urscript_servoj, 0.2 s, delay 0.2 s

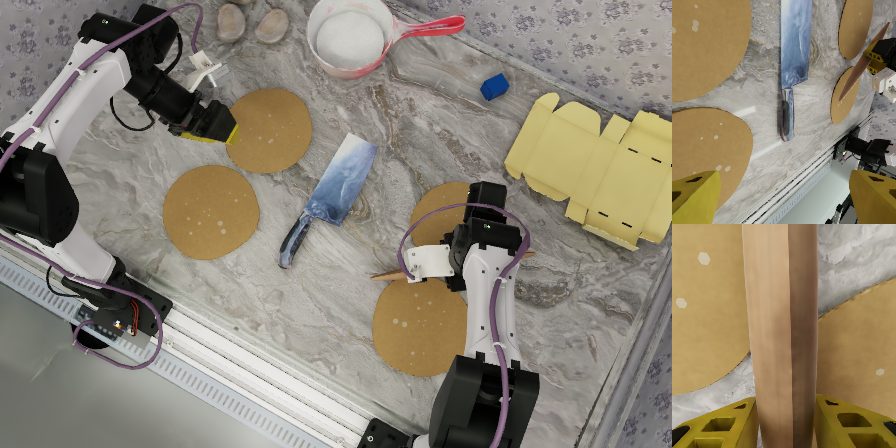R joints 16 109 76 -56 0 -111, 333 -210 41, 1 0 -100, 80 60 1, 28. L joints 8 101 82 -80 46 12, 311 237 162, 2 -72 -70, 3 -70 72, 70. Camera 104 -94 1062, 18 10 -98, 48 -88 0
servoj([0.2724, 1.8964, 1.3241, -0.9849, -0.0045, -1.9326]) # right
rq_move(179) # right
servoj([0.1447, 1.7674, 1.4384, -1.3889, 0.7957, 0.2075]) # left
rq_move(63) # left

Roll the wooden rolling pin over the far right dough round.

servoj([0.2531, 1.9662, 1.3827, -0.9920, -0.0029, -1.9548]) # right
rq_move(201) # right
rq_move(62) # left
